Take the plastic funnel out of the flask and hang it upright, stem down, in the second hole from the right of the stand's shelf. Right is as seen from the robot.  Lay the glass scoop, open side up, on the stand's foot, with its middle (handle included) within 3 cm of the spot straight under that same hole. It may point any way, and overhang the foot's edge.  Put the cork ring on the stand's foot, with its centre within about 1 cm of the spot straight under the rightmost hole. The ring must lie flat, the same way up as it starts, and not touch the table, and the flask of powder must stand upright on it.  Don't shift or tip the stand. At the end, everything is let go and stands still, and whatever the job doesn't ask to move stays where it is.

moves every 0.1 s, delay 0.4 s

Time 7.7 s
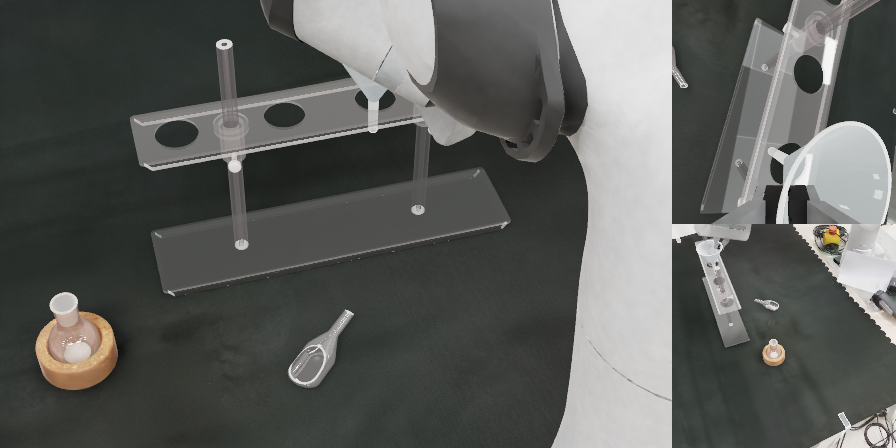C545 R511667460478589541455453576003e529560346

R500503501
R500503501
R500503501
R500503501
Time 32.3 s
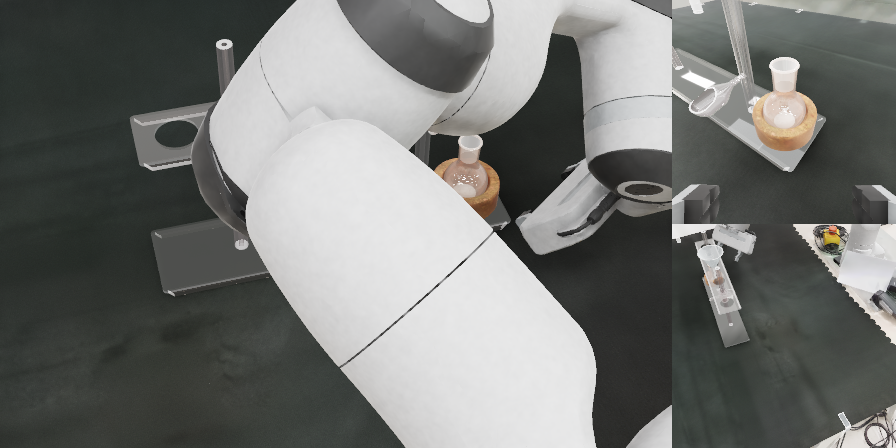C545 R554708459448573544564500577076e498606379

hold
hold
hold
hold
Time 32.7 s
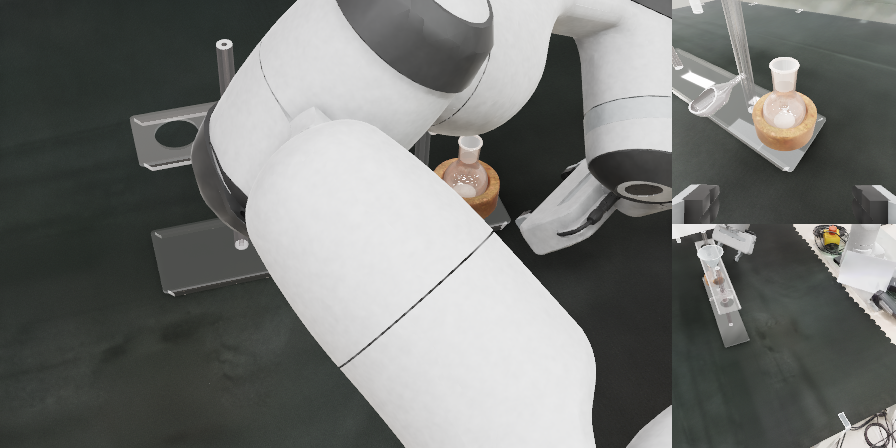C545 R554708459448573544564500577076e498606379

hold
hold
hold
hold
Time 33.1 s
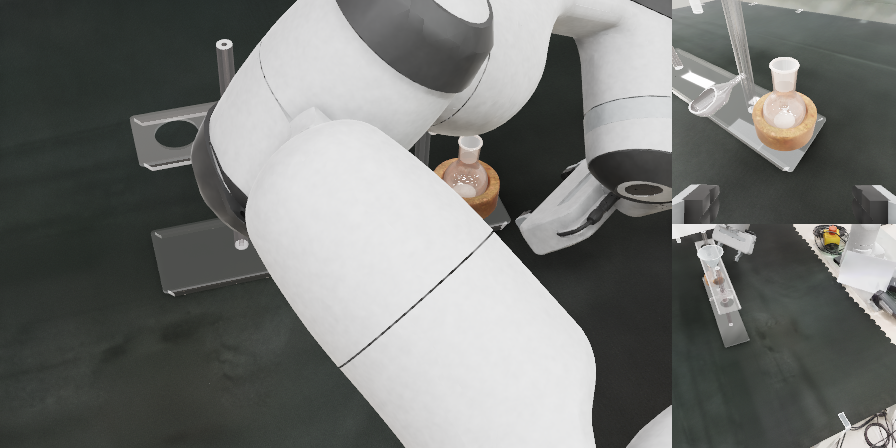C545 R554708459448573544564500577076e498606379

done
